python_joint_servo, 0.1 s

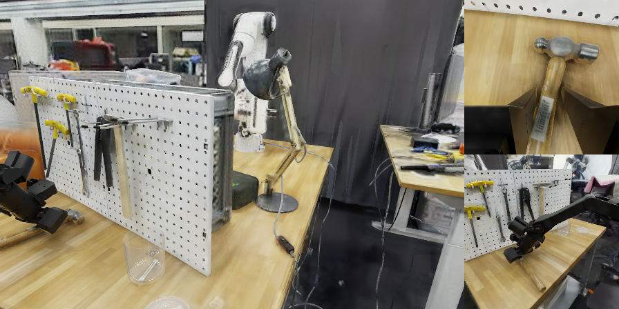R joints 35 162 130 -25 11 25, 546 338 17, 55 16 -82, 14 -99 -10, 33. Camera 155 -458 466, 84 45 -30, 48 -88 3
arm.servo_j([0.603, 2.823, 2.274, -0.432, 0.184, 0.441])
arm.gripper.move(0.033)

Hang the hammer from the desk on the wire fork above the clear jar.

arm.servo_j([0.602, 2.822, 2.274, -0.431, 0.183, 0.441])
arm.gripper.move(0.000)
